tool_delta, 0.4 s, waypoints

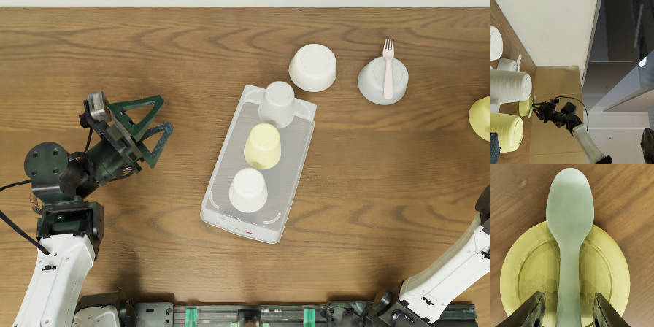R 595 820 400, 28 89 37, 80 -1 -60, 32. L -131 610 287, 74 1 67, 0 -100 2, 92. Camera 889, 1 95 32, 100 -1 0

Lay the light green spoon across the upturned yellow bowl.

R498499493501499500501 L500500500500500500501
